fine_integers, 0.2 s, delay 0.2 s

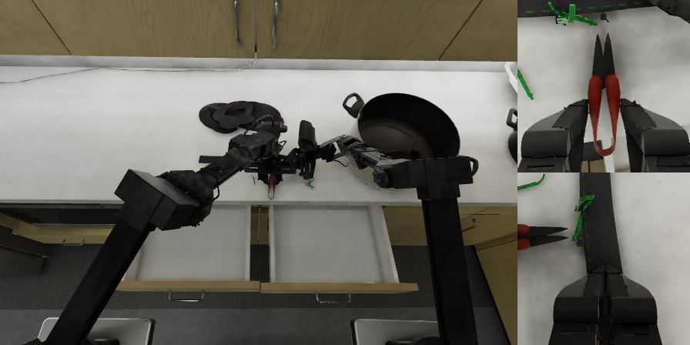R 528 -95 17, 11 74 -66, 99 -15 0, 0. L 452 -51 29, -2 -13 -99, -9 -99 13, 24. Camera 97 -4 766, 46 -1 -89, 1 -100 1
52784,-9455,1743,-18649,-16013,-8382,0,45239,-5123,2947,30038,-1323,-176,2357

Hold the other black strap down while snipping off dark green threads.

52276,-9694,1037,-18740,-16041,-8103,0,45391,-4752,2998,30073,-1319,-223,2418
